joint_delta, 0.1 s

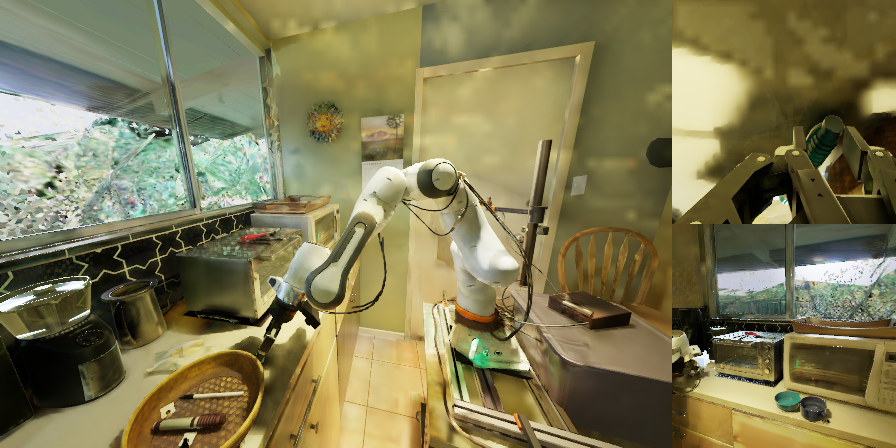R joints 15 24 19 -121 22 177 -18, 590 382 255, 37 41 -84, -47 86 21, 33. Camera 197 759 733, 36 -91 -22, -93 -36 -3

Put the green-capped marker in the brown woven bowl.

R515507490500499520512499
